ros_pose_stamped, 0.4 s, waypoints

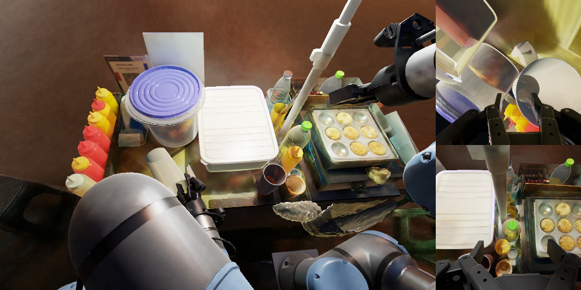R 379 -356 413, 48 0 -88, 2 -100 1, 88. L 323 70 98, 88 31 -35, -47 63 -63, 44. Camera 77 -6 758, 50 -7 -86, -8 -100 4
right_pose: {position: {x: 0.3794, y: -0.3557, z: 0.4133}, orientation: {x: 0.969, y: 0.010, z: 0.246, w: 0.004}}
right_gripper: {position: 0.0876}
left_pose: {position: {x: 0.3227, y: 0.0696, z: 0.0977}, orientation: {x: -0.418, y: 0.708, z: -0.112, w: 0.558}}
left_gripper: {position: 0.0443}

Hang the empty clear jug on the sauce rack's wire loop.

left_pose: {position: {x: 0.3481, y: 0.0791, z: 0.0880}, orientation: {x: -0.419, y: 0.708, z: -0.112, w: 0.558}}
left_gripper: {position: 0.0450}
